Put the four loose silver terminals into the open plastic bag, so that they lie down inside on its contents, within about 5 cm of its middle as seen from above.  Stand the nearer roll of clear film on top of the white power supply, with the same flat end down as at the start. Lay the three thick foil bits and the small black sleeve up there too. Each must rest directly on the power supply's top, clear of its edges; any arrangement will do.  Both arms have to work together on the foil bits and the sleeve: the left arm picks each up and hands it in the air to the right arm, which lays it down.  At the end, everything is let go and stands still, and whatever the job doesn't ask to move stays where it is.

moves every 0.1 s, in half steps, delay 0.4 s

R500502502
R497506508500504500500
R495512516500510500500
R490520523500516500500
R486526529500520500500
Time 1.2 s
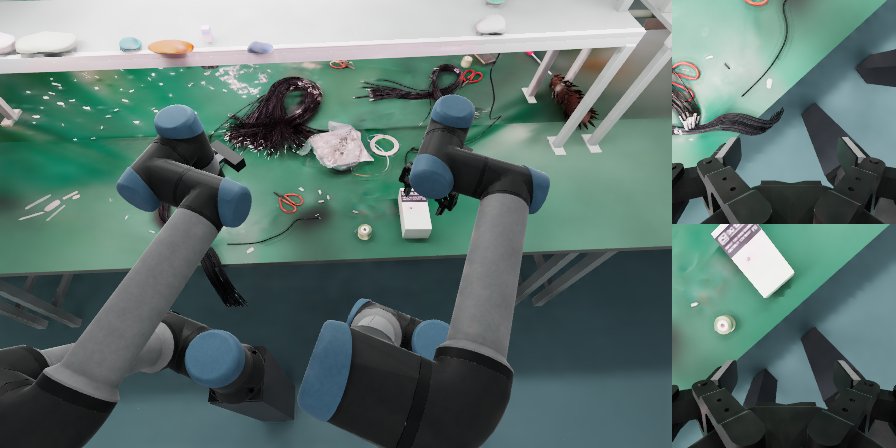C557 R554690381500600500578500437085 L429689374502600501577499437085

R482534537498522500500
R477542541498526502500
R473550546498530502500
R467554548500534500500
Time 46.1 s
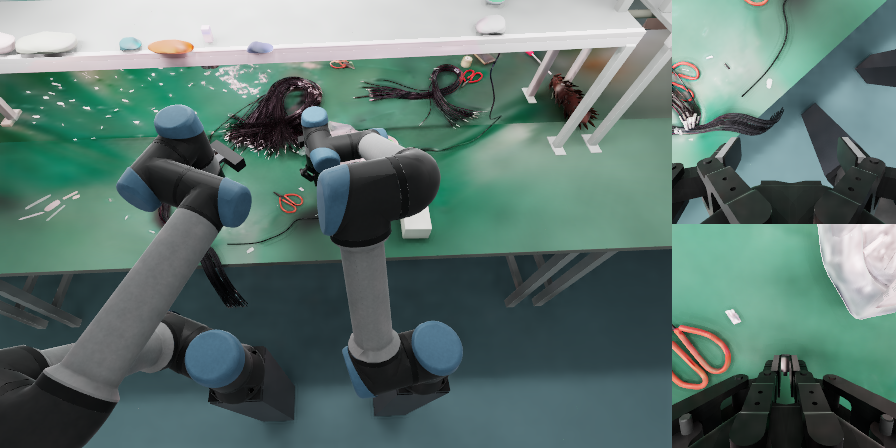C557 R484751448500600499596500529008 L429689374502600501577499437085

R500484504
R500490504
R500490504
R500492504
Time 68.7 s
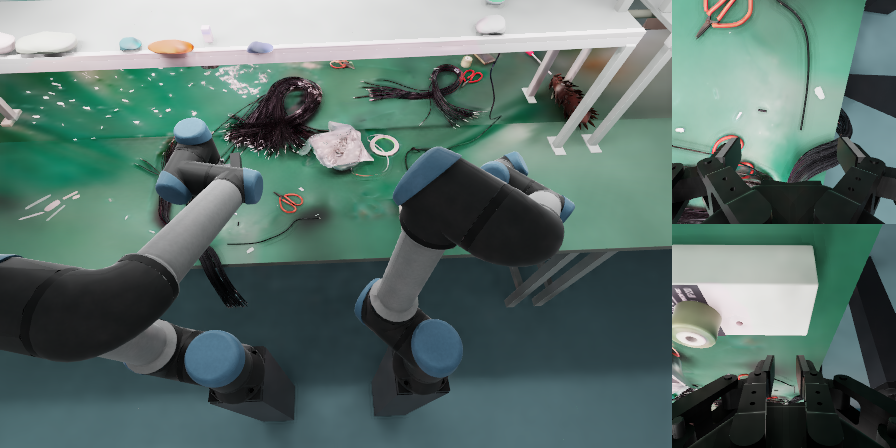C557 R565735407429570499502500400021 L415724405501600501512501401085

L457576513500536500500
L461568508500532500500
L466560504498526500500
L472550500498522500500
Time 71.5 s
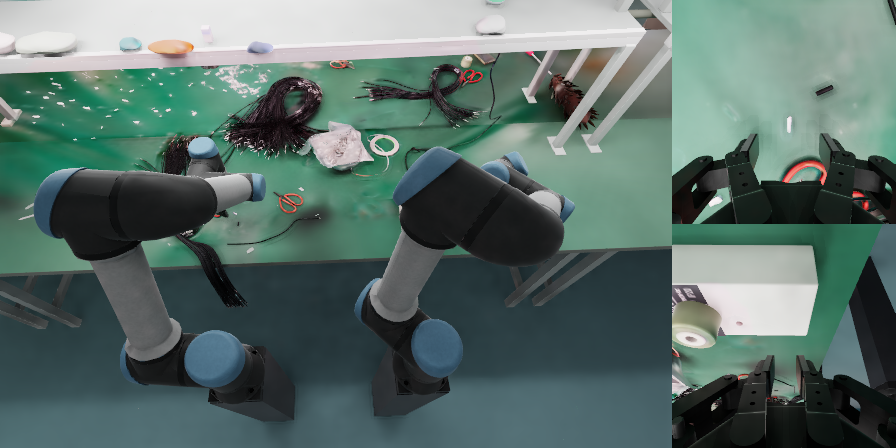C557 R565735407429570499502500400021 L405760428501600500461500408049

L500506498
L500508498
L500508498
L500508500
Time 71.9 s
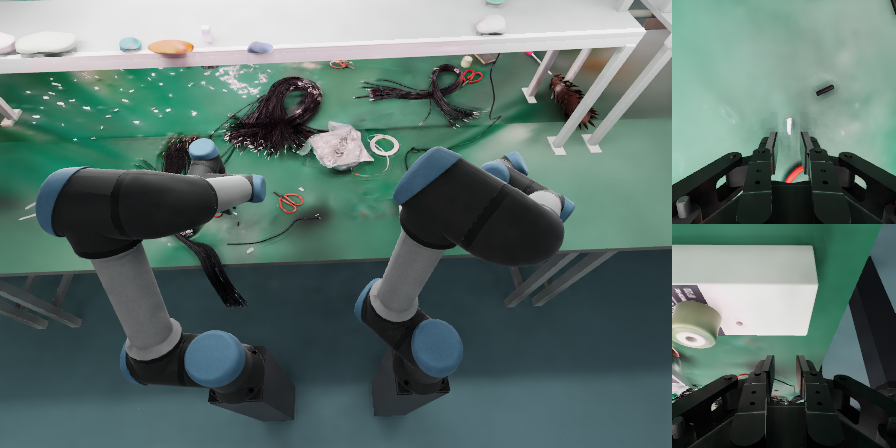C557 R565735407429570499502500400021 L405761428501600500460501408022

L500508498
L500508498
L500506498
L500506500
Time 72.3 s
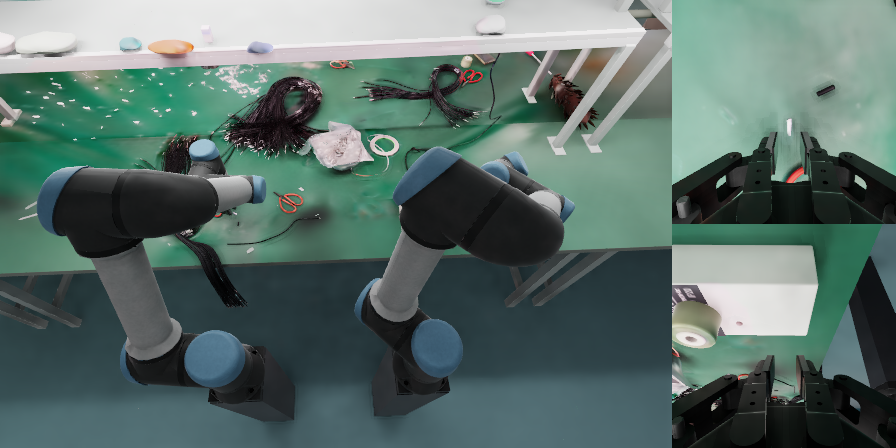C557 R565735407429570499502500400021 L405762428501600500460501408022

L500506500
L500506500
hold
hold
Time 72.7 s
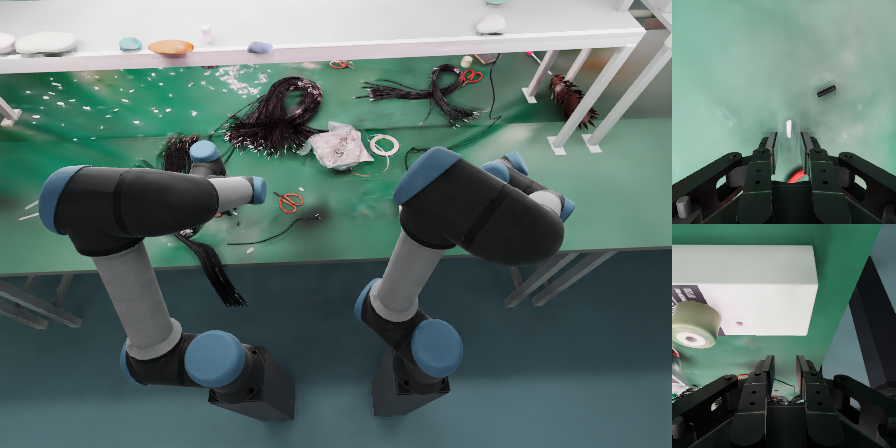C557 R565735407429570499502500400021 L405763427501600500460501408022

hold
L500500498500500500479
L500500498500500500479
L500500500500500500480
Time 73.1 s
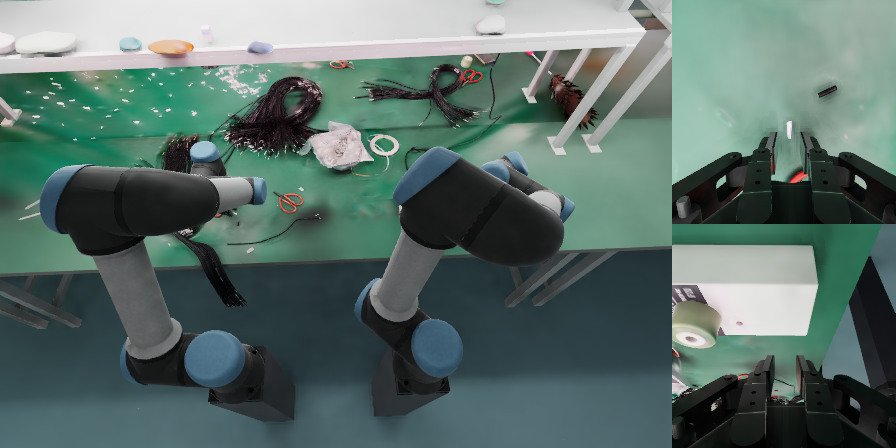C557 R565735407429570499502500400021 L405763428501600500460501408022

L500500502500500500494
hold
hold
L500486500
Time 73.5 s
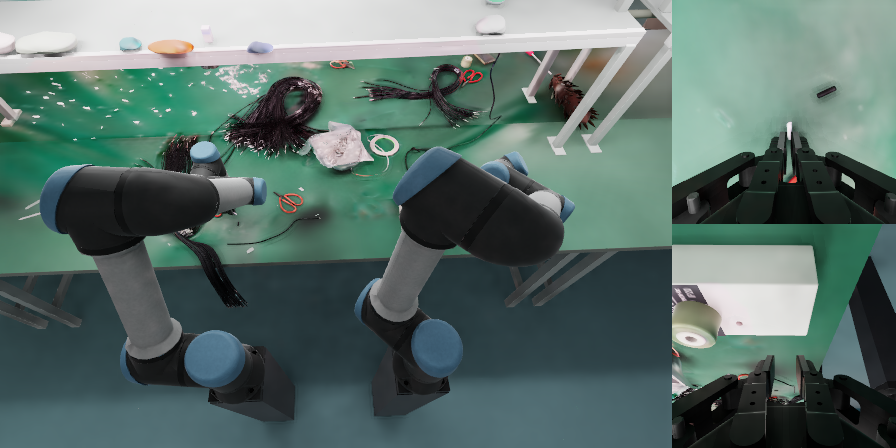C557 R565735407429570499502500400021 L405764427501600500460500408005

L500474500
L500464500
L500476502
L500488502
L500496504
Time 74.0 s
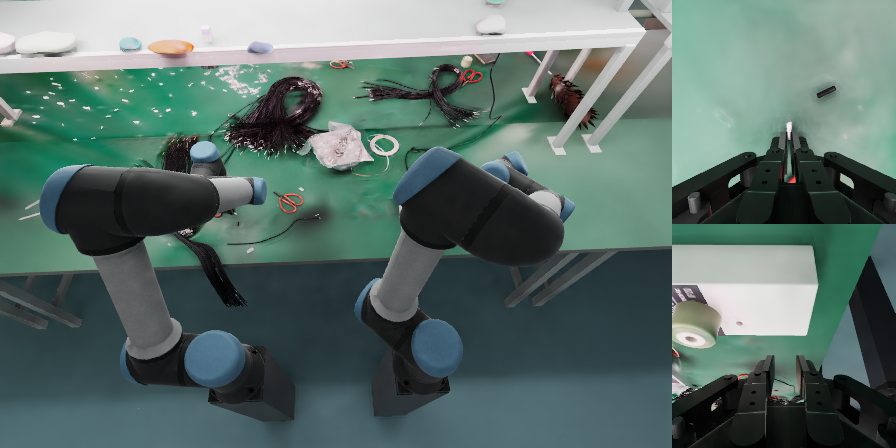C557 R565735407429570499502500400021 L405762427501600500460500408004

L500496502
hold
hold
hold
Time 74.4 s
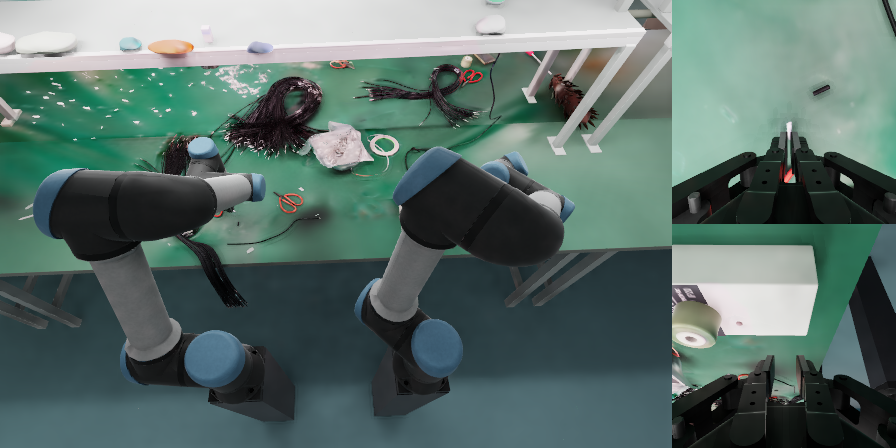C557 R565735407429570499502500400021 L405759427501600500460500408004

hold
L508498505
L529498516504496498496
L562498530507492492496
L599500543511488489496
L631500549513486483496
L663498551513484481496
L689496546512482475496
L714492536510482471496
L731488523508482464496
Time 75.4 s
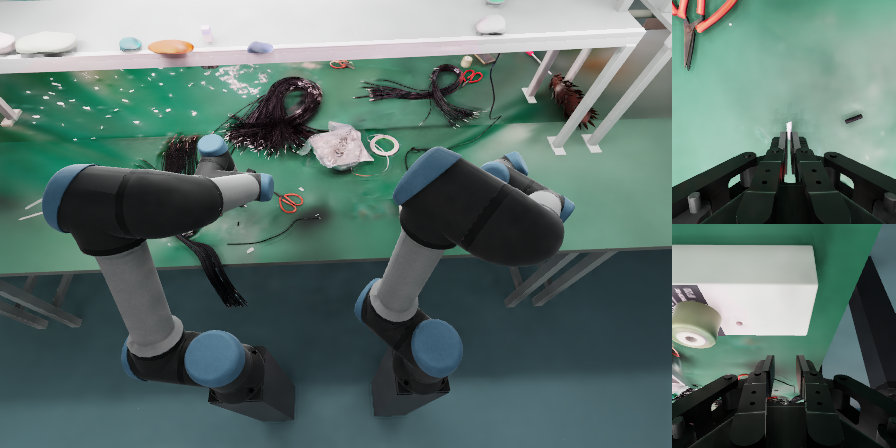C557 R565735407429570499502500400021 L417758433505600505465507407004

L744482506504482462496
L751478486499482460496
L753474466495486460496
L746472446489488459496
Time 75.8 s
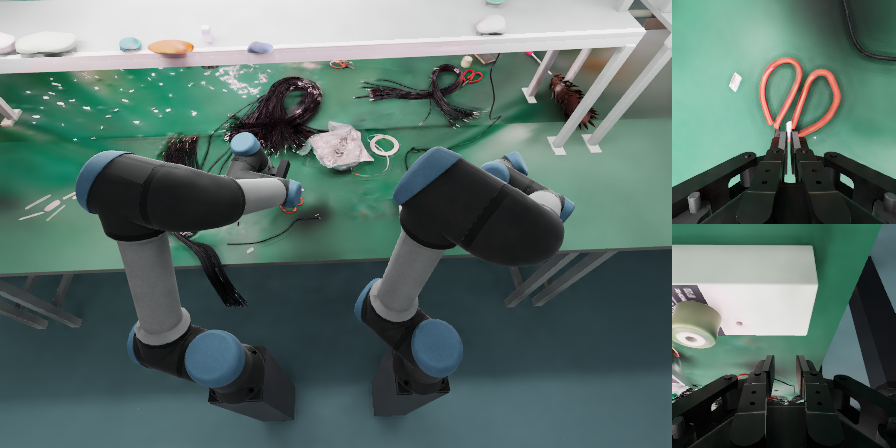C557 R565735407429570499502500400021 L457756441523596516479521404004

L733472427485492461496
L716472414480492463496
L695472404480496465496
L671472403478498471496
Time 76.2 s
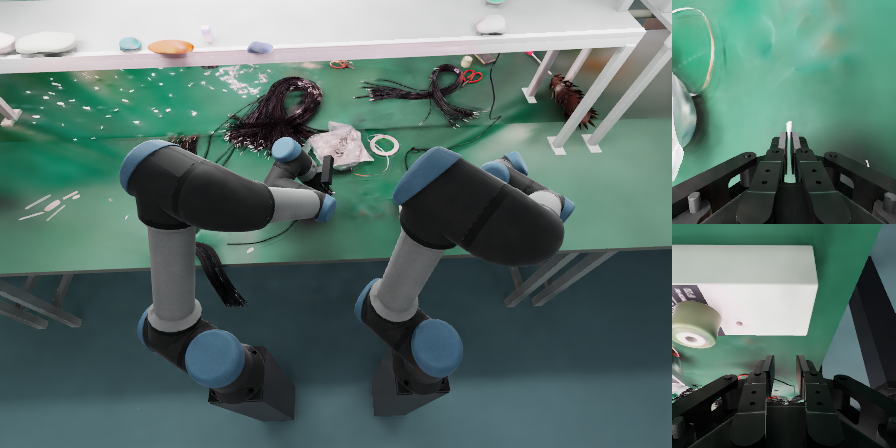C557 R565735407429570499502500400021 L503751437545588517494522403004

L642476405480500475496
L612482417481500481496
L580488435485502485496
L547496459490502493496
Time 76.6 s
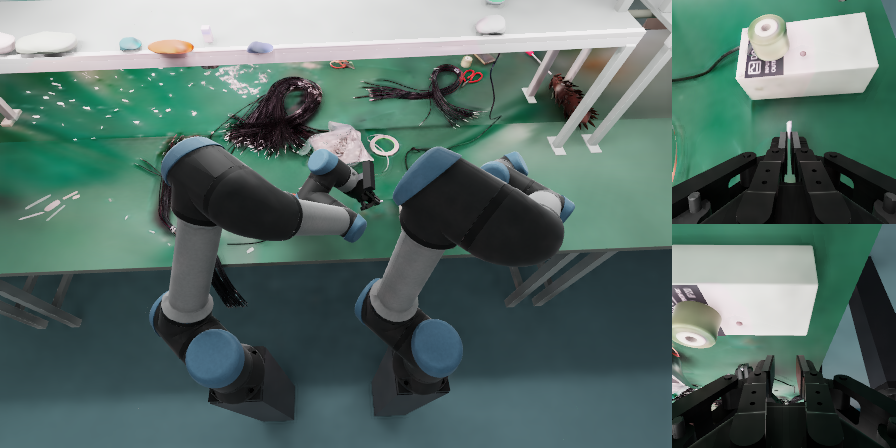C557 R565735407429570499502500400021 L540745420563577509502511401004

L521500481
L504504494
hold
hold
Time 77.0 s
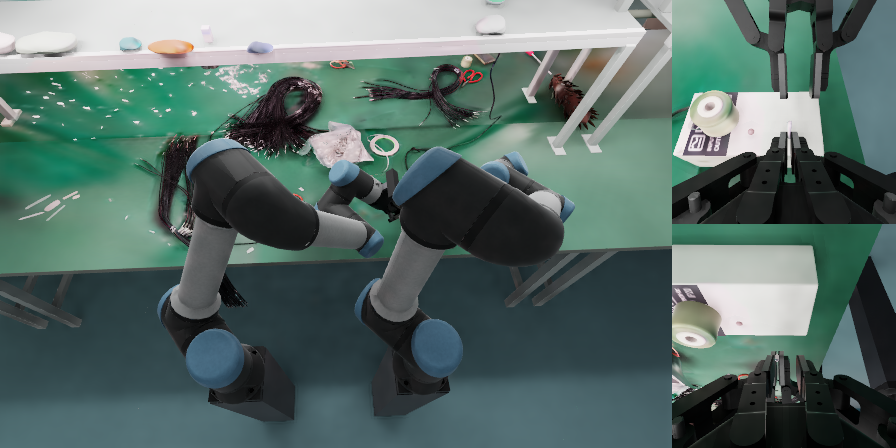C557 R565735407429570499502500400021 L556742408571570502501501400004

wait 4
R496504500
R494506500
R492506501
R492506501
R490506501
R492506499
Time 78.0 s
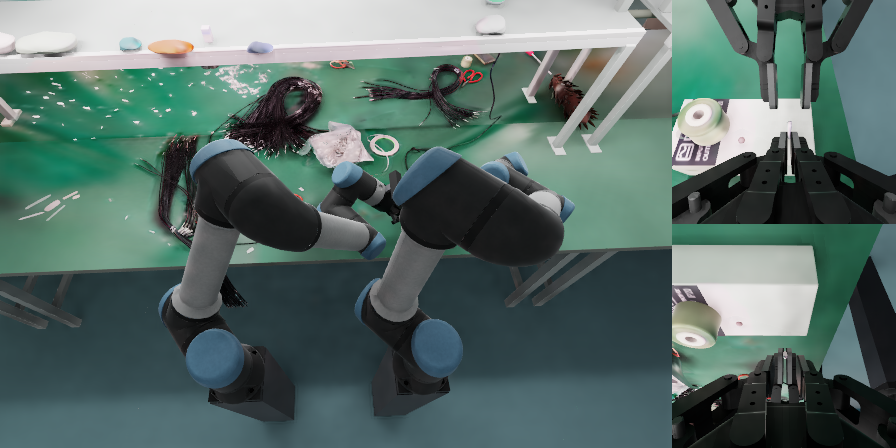C557 R565736407429570499501500400021 L557742407571571501502500400004

R492504499
R492504499
R492504499
R492504499
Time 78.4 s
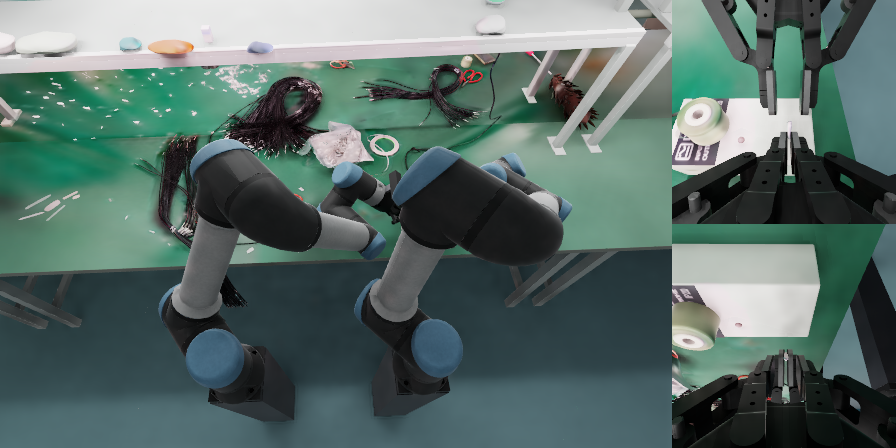C557 R564736407429570499501500400021 L557742407571571501501500400004

R492506499
R492506501
R492504501
R492504501
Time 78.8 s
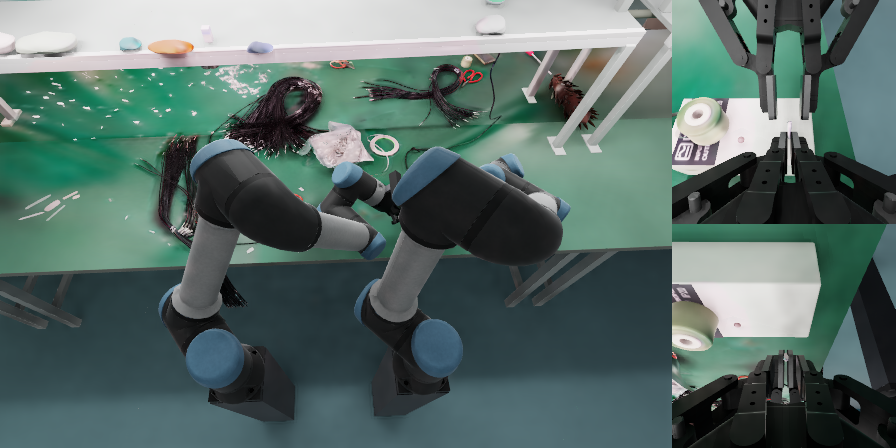C557 R563737407429570499501500400021 L557742407571571501501500400004

R492504499
R492504499
R492504499
R494502500
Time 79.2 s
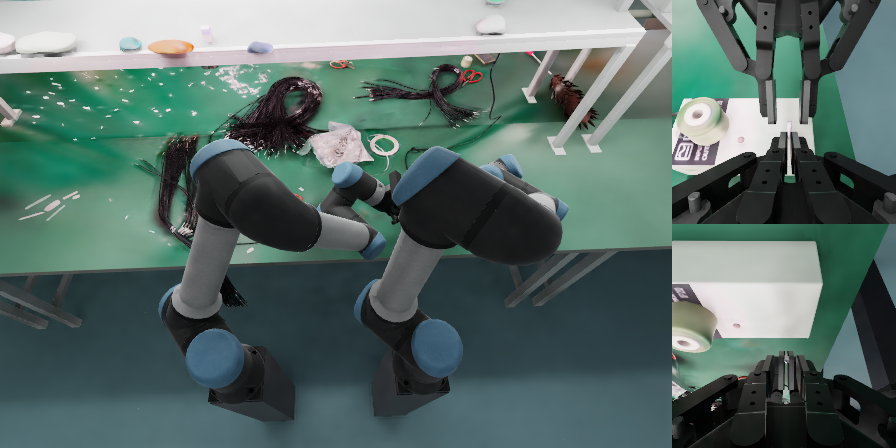C557 R563738407429570499501500400021 L557742407571571501501500400004

R496500500
hold
hold
hold
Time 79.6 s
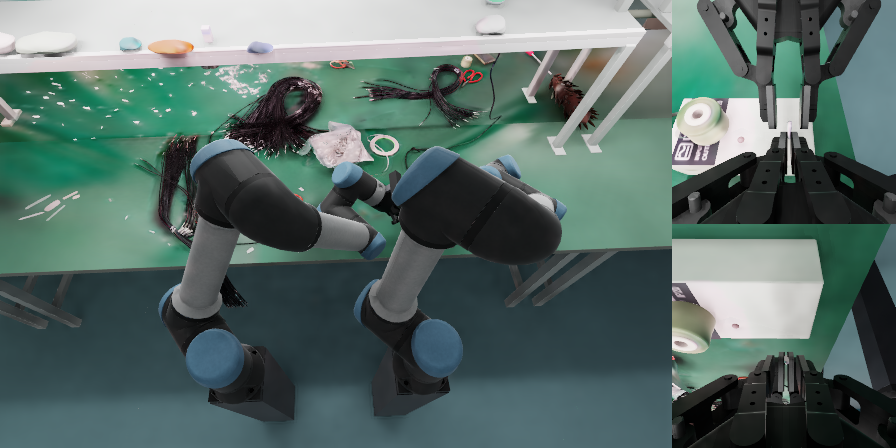C557 R562738407429570499501500400021 L557742407571571501501500400004

hold
hold
hold
R500500500500500500479
R500500500500500500479
R500500500500500500482
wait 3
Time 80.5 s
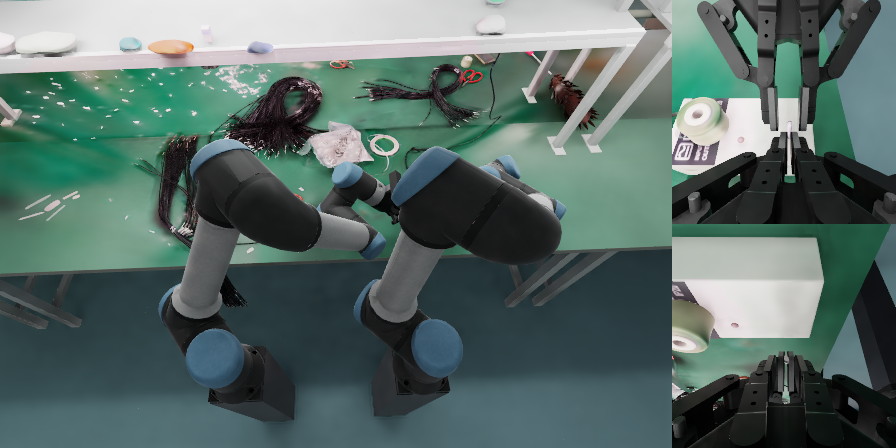C557 R561738407429570499502500400011 L557742407571571501502500400004

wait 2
L502498500500500500518
L502498500500500500518
L502498500500500500518
L500498500500500500507
L492494501
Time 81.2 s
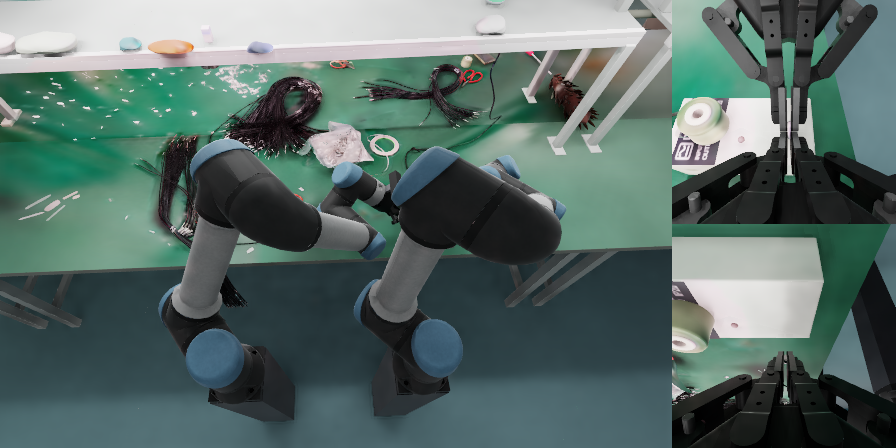C557 R561738407429570499502500400004 L557742407571571501502500400004

L486490501
L482486501
L482486501
L486488501
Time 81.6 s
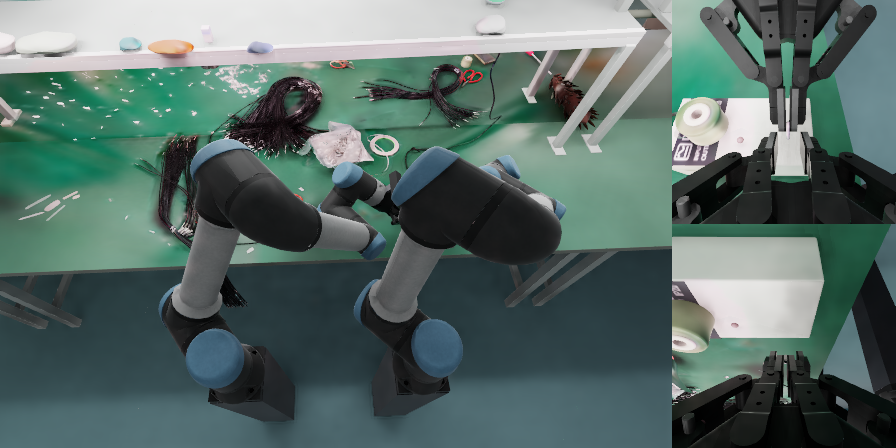C557 R561738407429570499501500400004 L557742407571571501501500400022

R500506500 L490492501
R500512500 L494494502
R500516500 L494494504
R498514500 L494494504
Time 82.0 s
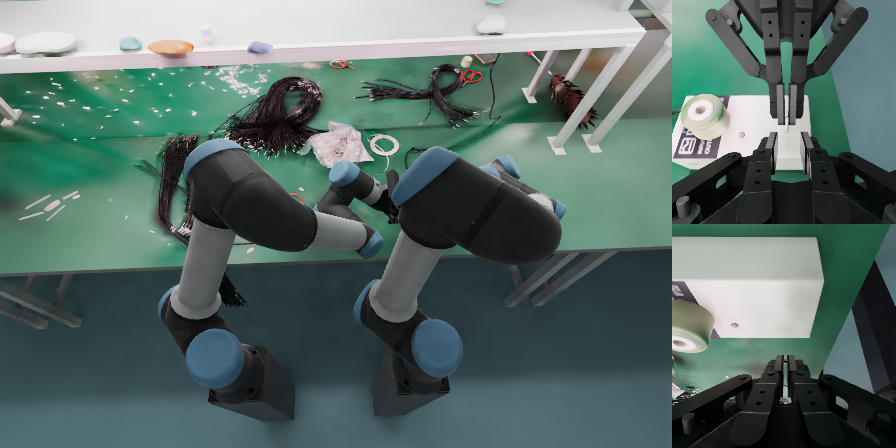C557 R561738407429570499501500400004 L554740407571571501501500400022

R498514500 L494494504
R498512498 L494494502
R500512498 L494494502
R498512498 L494494502
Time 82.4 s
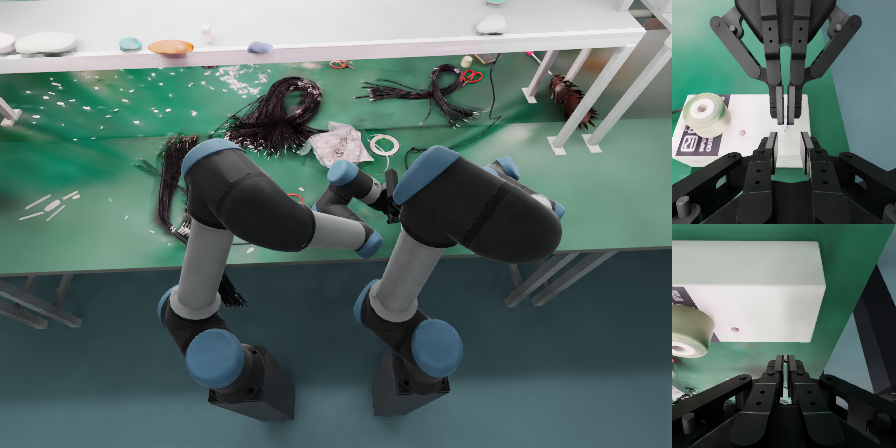C557 R562740408429570499501501400004 L553740407571571501501500400022

R500512498 L494494504
R500512498 L494494504
R500510498 L494494504
R500510498 L496494502
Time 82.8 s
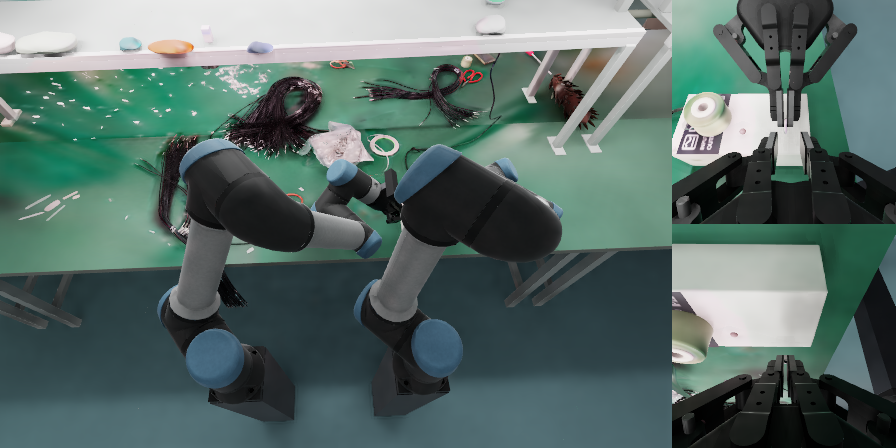C557 R561742408429570499502501400004 L553740407571571501501500400022

R500508498 L496496502
R500508498 L496496502
R500508498 L496496502
R500510498 L496496502
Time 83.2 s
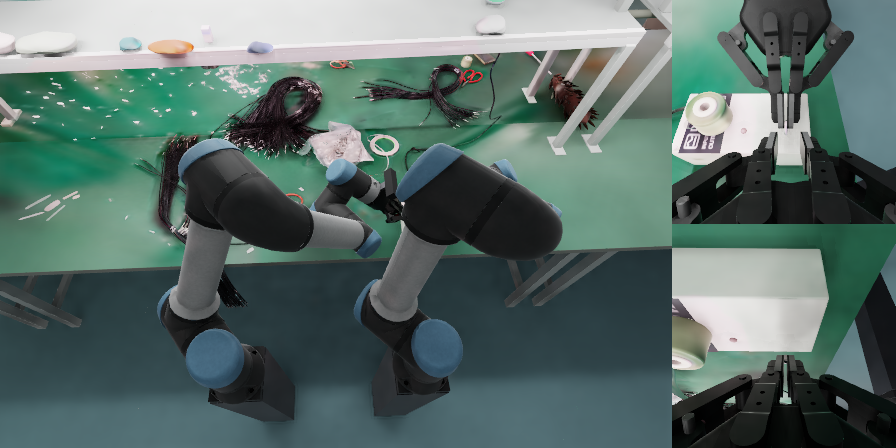C557 R561743408429570499502501400004 L553739407571571501501500400022

R500510498 L496498502
R498510498 L496498502
R498508498
R500508498 L498498500
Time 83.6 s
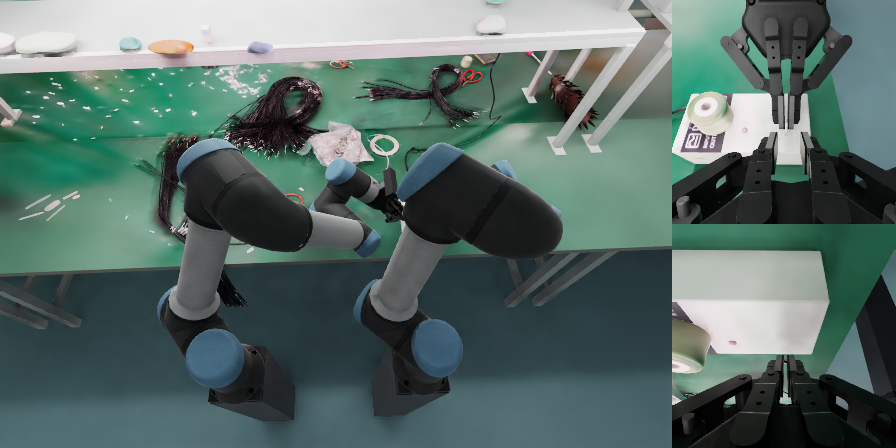C557 R561744408429570499502501400004 L552739407571571501501500400022

R500508498
R500506498
R500504498
hold
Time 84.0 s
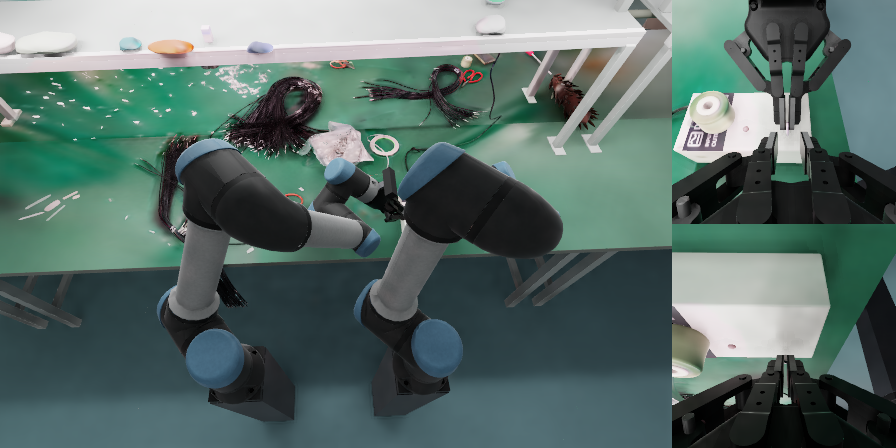C557 R561745408429570499502501400004 L552738407571571501502500400022

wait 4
R500500500498500500518
R500500500498500500518
R500500500500500500517
hold
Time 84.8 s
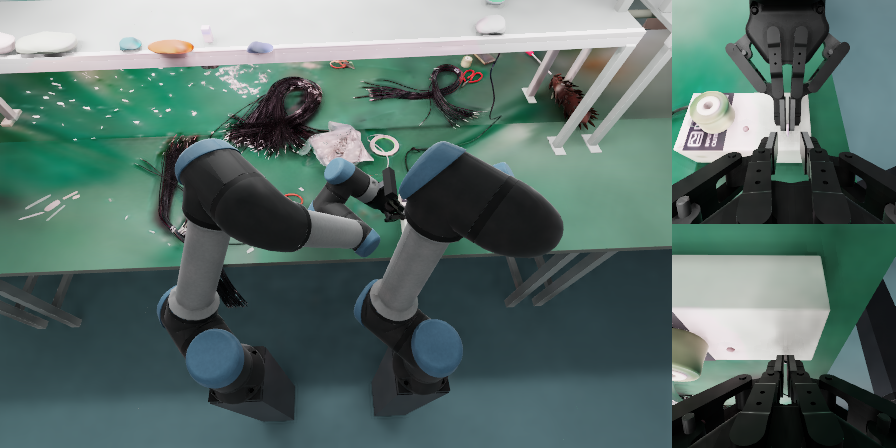C557 R561746408429570499502500400004 L552738407571571501501500400022

R500490500
R500478500
R503474510
R509474519
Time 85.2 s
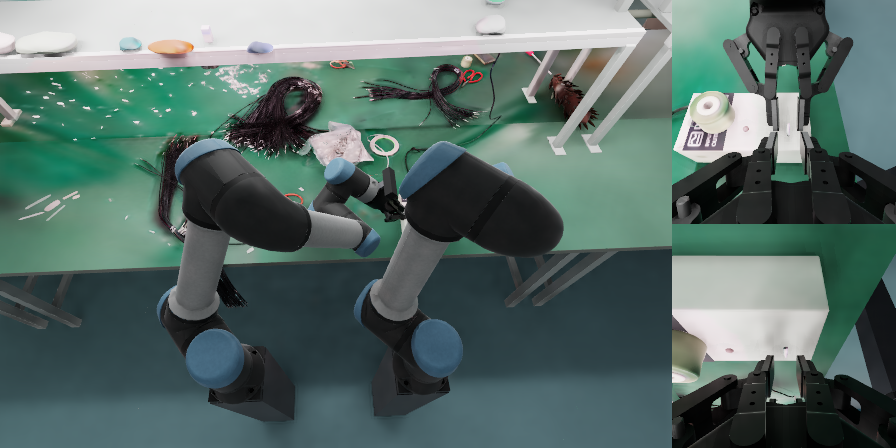C557 R561746407429570499502500400022 L552738407571571501501500400022

R510476527
R508476525
R508476527
R508476525
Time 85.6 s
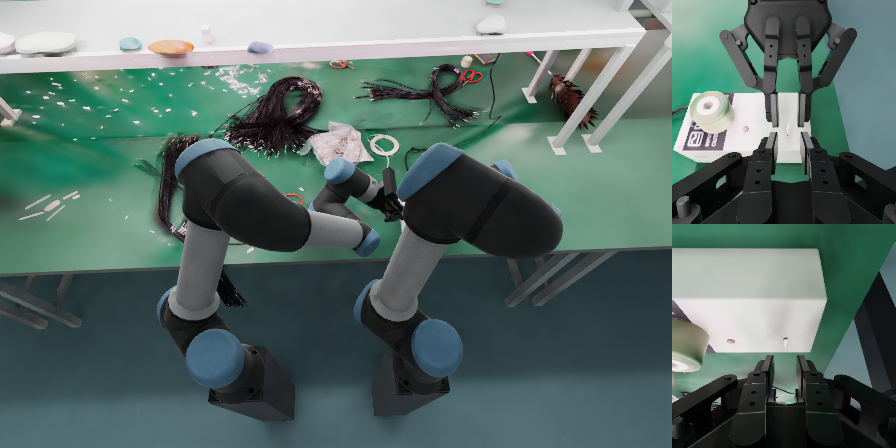C557 R562742408429570499502500400022 L552738407571571501501500400022

R508476527
R507482520
R503490512
R500496504
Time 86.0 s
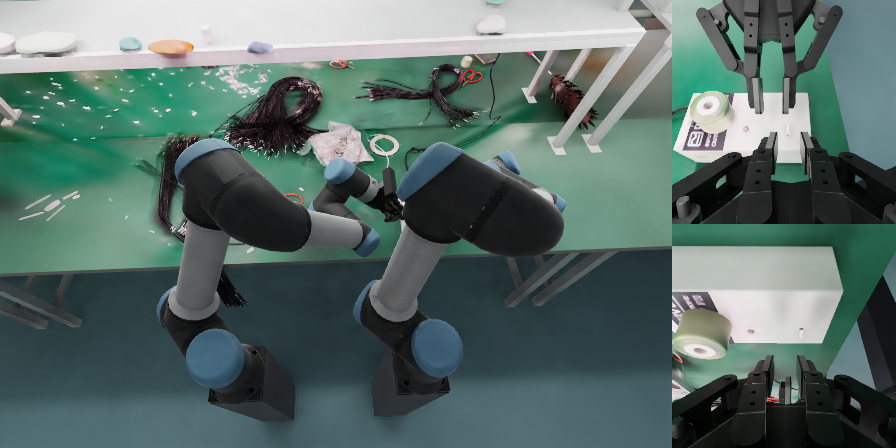C557 R564738413429570499501500400022 L552738407571571501501500400022

hold
hold
hold
hold
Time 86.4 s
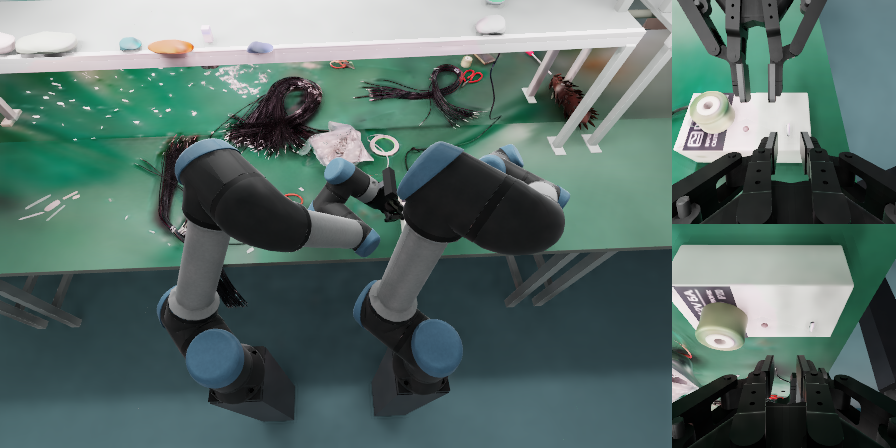C557 R565736415429570499501500400022 L552738407571571501501500400022

L481504513496494502500
L425518547489474511500
L344536588478448525500
L258552615468420536500
L186560610459402541500
L279540564472432528500
L253540538470428528500
